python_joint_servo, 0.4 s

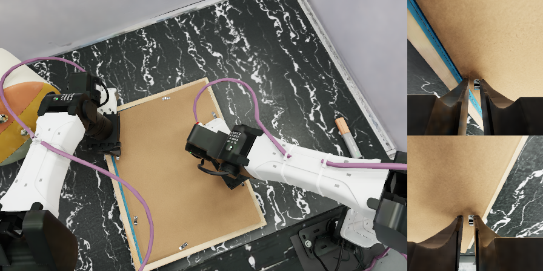R joints 43 101 68 -57 4 30, 211 -111 47, 7 -6 -100, 22 -97 7, 14. L joints -19 131 108 -63 4 -1, 397 159 28, 5 -9 -99, -30 -95 7, 14. Camera 142 2 757, 27 -10 -96, -35 -94 0
right.servo_j([0.746, 1.764, 1.187, -0.990, 0.076, 0.518])
right.gripper.move(0.014)
left.servo_j([-0.323, 2.289, 1.884, -1.098, 0.062, -0.024])
left.gripper.move(0.014)

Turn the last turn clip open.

right.servo_j([0.748, 1.742, 1.257, -1.121, 0.070, 0.513])
right.gripper.move(0.013)
left.servo_j([-0.328, 2.280, 1.920, -1.159, 0.067, -0.021])
left.gripper.move(0.013)
